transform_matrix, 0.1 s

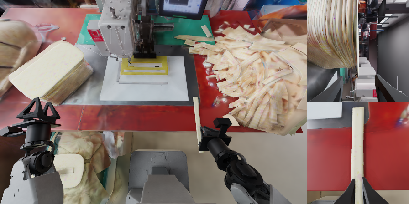R 317 -163 40, 69 4 -73, -1 -100 -7, 10. L 393 471 132, 97 25 0, 0 0 100, 43. Camera 261 54 516, 35 0 -94, 1 -100 0
right matrix: 0.728 -0.006 0.685 0.317 -0.049 -0.998 0.043 -0.163 0.684 -0.065 -0.727 0.040; gripper: 0.010
left matrix: -0.254 -0.001 0.967 0.393 0.967 -0.001 0.254 0.471 0.001 1.000 0.001 0.132; gripper: 0.043

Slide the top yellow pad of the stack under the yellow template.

right matrix: 0.728 -0.006 0.686 0.317 -0.049 -0.998 0.044 -0.162 0.684 -0.065 -0.727 0.040
left matrix: -0.257 0.002 0.966 0.402 0.966 -0.003 0.257 0.468 0.004 1.000 -0.001 0.133; gripper: 0.042
